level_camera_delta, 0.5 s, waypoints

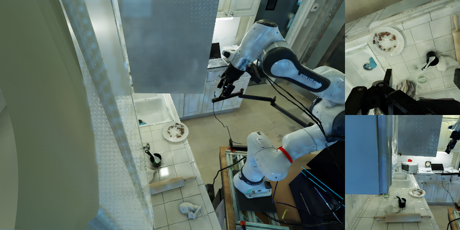R 235 492 673, -29 95 10, -12 7 -99, 84. Camera 1012, 0 69 72, 100 0 0

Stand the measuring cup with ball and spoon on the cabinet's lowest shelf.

R379682434549556517500
